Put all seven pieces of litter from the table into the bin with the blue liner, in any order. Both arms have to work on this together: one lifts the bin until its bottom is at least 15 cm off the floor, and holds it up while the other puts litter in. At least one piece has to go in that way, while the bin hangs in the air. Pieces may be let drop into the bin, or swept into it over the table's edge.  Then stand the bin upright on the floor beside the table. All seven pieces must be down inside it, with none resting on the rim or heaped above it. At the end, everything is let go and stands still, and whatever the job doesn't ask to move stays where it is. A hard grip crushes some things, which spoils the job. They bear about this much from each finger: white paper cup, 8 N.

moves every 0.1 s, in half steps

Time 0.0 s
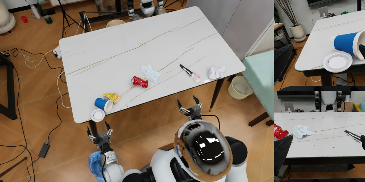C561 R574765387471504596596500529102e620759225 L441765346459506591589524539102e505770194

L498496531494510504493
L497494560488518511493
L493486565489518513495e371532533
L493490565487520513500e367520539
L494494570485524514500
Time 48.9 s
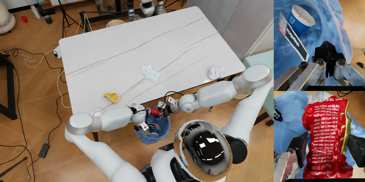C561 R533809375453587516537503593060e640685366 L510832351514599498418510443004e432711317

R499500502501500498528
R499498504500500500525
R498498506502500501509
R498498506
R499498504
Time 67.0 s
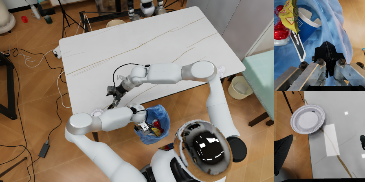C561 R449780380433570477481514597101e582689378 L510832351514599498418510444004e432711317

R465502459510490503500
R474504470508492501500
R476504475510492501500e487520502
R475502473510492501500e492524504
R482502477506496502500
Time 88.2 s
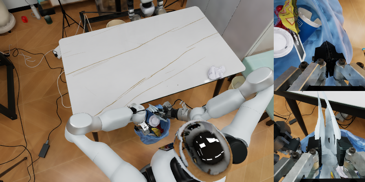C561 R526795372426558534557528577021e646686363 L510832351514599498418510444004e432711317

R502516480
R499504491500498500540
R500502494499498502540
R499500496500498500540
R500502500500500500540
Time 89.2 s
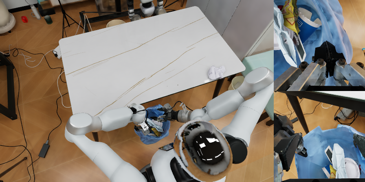C561 R526796370425558533556528578085e646687363 L510832351514599498418510444004e432711317

hold
R500476500
R500450500
R497420497e557472441
R498406493e568476428
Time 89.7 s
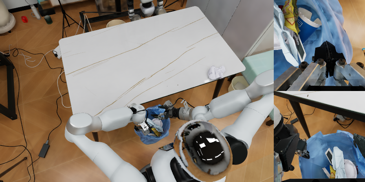C561 R527785371426559533557528577085e652683357 L510832351514599498418510444004e432711317

R496436494
R496476494
R501502496
hold
hold
R522500518500496494500
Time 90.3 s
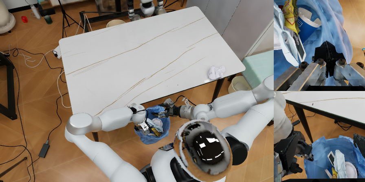C561 R527780370426559532556528578085e658681350 L510832351514599498418510444004e432711317

R545500536502490488500
R557494559504490487500
R539496547503494490500
R541496547505494491500e525500464
R551500544504490487500e523498461
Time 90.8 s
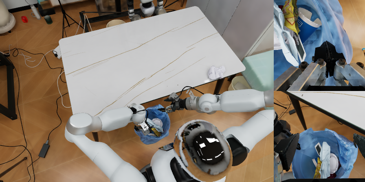C561 R538780379429566526550521584085e665679339 L510832351514599498418510444004e432711317

R558496559504492487500
R540494545503494490500
R544498544504494489500
R553500543504490487500
R561498558505490485500
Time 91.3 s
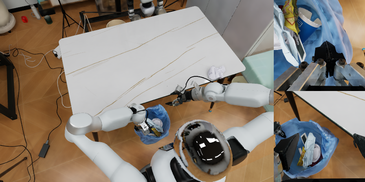C561 R550779389435573521544514589085e666674334 L510832351514599498418510444004e432711317

R543496543503494490500
R544496544503494490500e500492494
R554500541502490486500e497490495
R563496557505490485500
R545496542503492490500
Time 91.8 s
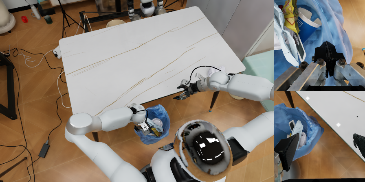C561 R562779399441579517537507593085e665670333 L510832351514599498418510444004e432711317

R546496540503494490500
R554498541502490486500
R563496550503488484500
R546496540503492490500e494496506
R546496540503494490500e496500507
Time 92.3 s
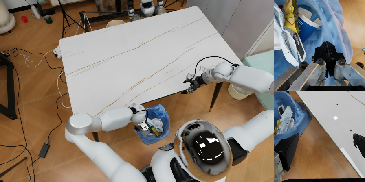C561 R574778407447584514529502596085e661666334 L510832351514599498418510444004e432711317

R553496538502490488500
R563494550505488485500
R544494540503492490500
R545496536503492490500
R555496539502488486500
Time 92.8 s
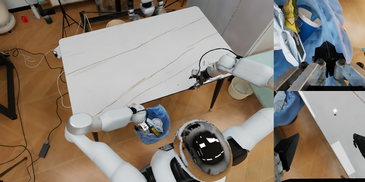C561 R586778414454588510520499598085e658664337 L510832351514599498418510444004e432711317

R564494548503488484500
R544494538503492490500e492502512
R548494535503492490500e496506511 L511500512
R556494535502490488500 L524500523
R565492547503488484500 L532498531
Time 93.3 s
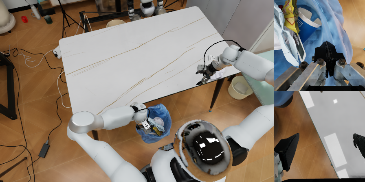C561 R601777424465593507508496600085e654663342 L513832354514599498418510444004e434712320

R545494536503492490500 L520498521
R546494534503492490500 L518500523
R556496533502488488500 L524500525
R566492543503488484500 L532498531
R548492535504492489500 L520498523
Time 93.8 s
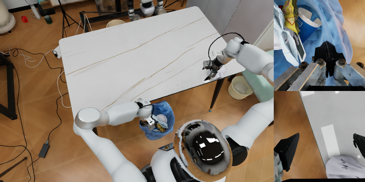C561 R614776432474596506498494600085e649663347 L519831360514599498418511444004e440713325

R546492532501490490500e492512516 L520500523e513516511
R556494533500488487500e491516522 L525500525e517520514
R566492543502488486500 L534498530
R546494532503492490500 L520498523
R546492532503492490500 L518500523
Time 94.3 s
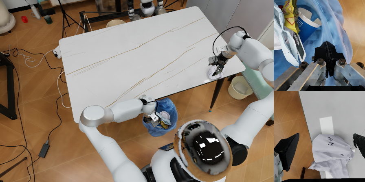C561 R626775438483598504488494599085e646666352 L525831365514599498418511444004e444716329

R557492531502488488500 L525500525
R565492538502488486500 L533496528
R547492530502492488500 L520498521e511520506
R540494526503492490500 L515500520e508524502
R535494522502492492500 L516500516
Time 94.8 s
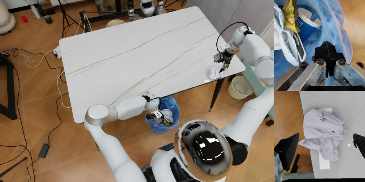C561 R638774445492600504478494597085e642668356 L530831370514599498418510443004e449720332

R534494519500494494500 L518498516
R528494518500494494500 L513498513
R522494516502496494500 L510500509e502516501
R517496512 L508500509e501520498
R514498509501496496500 L510500508
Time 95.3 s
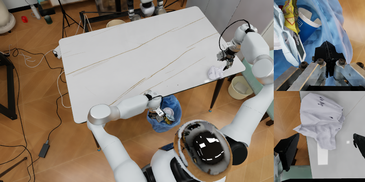C561 R645773448497600504474495596085e641670359 L533831373514599498418510443004e451722333

R514498509e482498509 L508498507
R511498510501496496500e482498511 L508498507
R518498510 L506500506
R513500506 L505500504e499516497
R505498504 Le496516494
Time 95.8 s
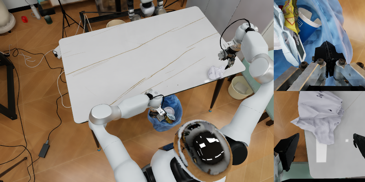C561 R648773450499600505471495596085e638671361 L535831374514599498418510444004e453724334

hold
hold
hold
R528504505
R558506511
R580506514500504500500
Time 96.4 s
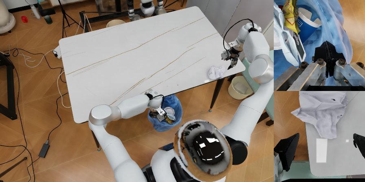C561 R655774450498600504471496596085e639675362 L535831374514599498418510444004e452725333

R554500514
R549514516
R550530514503502499500
R558536509
R535546507
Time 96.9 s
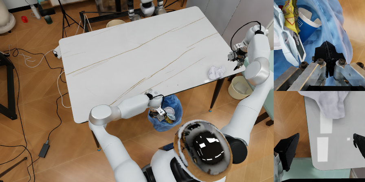C561 R667779453499600504473496596085e641684366 L535831374514599498418510444004e452725333

R515560507
R504550501
R499550497
R493560502
R493550496
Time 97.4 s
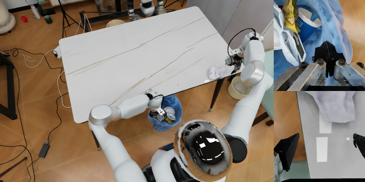C561 R668794453499600505473495596085e640691368 L535831374514599498418510444004e452725333

R476524490
R458506493
R442506485e507466485
R443506481e509470484
R431504479499500504500
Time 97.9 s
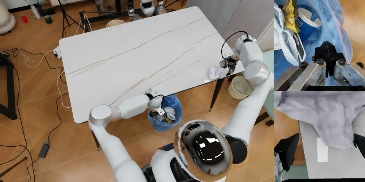C561 R660796451500600505473495596085e641686366 L535831374514599498418510444004e452725333

R425504478
R441504481497498503500
R441504481
R437502479
R439502482497498501500
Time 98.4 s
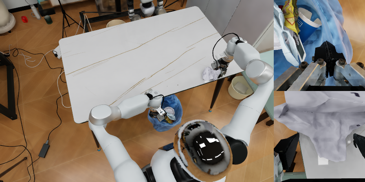C561 R643796447498600504473496596085e640678364 L535831374514599498418510444004e452725333

R437504479
R435504479497500501500
R437500481
R439500482497498503500
R433502480e495490496
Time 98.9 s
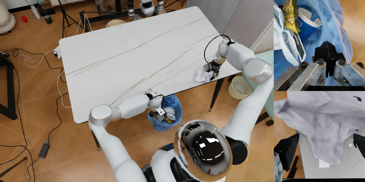C561 R628797442497600502474497596085e637674363 L535831374514599498418510444004e452725333

R440502483e497492497
R437502481
R433500480497500501500
R437500481
R442500483
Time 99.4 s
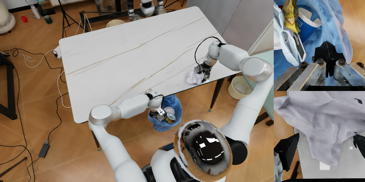C561 R613797438496600500474499596085e634671364 L535831374514599498418510444004e452725333

R435502481499500502500
R436500483
R440500483497498501500
R435500481
R440502483499498502500e490500505
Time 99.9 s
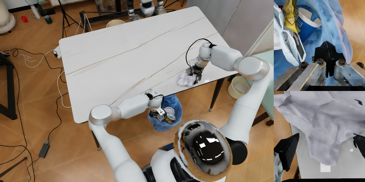C561 R597796434495600499473499596085e629669365 L535831374514599498418510444004e452725333

R440504483499492504500e490504505
R436504483497486501500
R451502488498488499500
R456500492500478500500
R456502492500466500500
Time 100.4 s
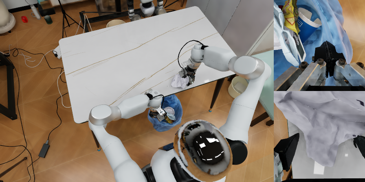C561 R585797431494600498459500591085e624669367 L535831374514599498418510444004e452725333

R444500490499460502500
R453500489500460500500
R461500489500462500500
R458500488500462500500
R463502486500462500500
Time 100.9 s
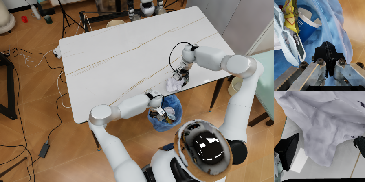C561 R573797428495600496430500571085e617669369 L535831374514599498418510444004e452725333

R465502484500460500500e487504506
R466502482500460500500
R465502478500462500500
R466500476500462500500
R469500473498460499500
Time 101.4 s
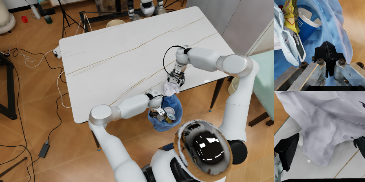C561 R566797423498600494409500542085e613668369 L535831374514599498418510444004e452725333

R470500463499468502500
R469500452499478502500
R476500439498490499500
R477500436e514488490
R478502434e518488489
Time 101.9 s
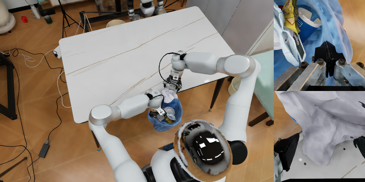C561 R560797411498600494405500531085e613665368 L535831374514599498418510444004e452725333

R480502432
R487500458
R493500483
R499452497485500506500
R499404497471500512500
